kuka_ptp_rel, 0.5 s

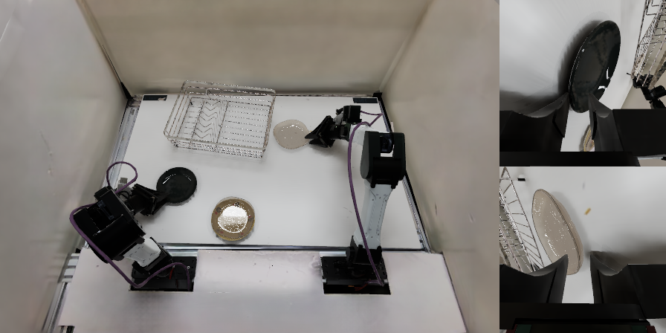R joints -4 130 86 -9 -37 37, 511 -223 24, 52 56 -64, -24 -62 -74, 29. L joints 44 83 21 0 48 -26, 245 346 23, 73 -34 -60, 47 -39 79, 28. Camera -172 21 943, 51 1 -86, 0 -100 -1

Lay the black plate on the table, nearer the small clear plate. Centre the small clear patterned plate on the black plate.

R: PTP_REL {A1 0.64, A2 1.14, A3 0.23, A4 1.18, A5 0.37, A6 0.52}
R: GRIP(0.0)
L: PTP_REL {A1 -1.77, A2 2.06, A3 -1.21, A4 4.82, A5 -1.21, A6 -2.12}
L: GRIP(0.0)
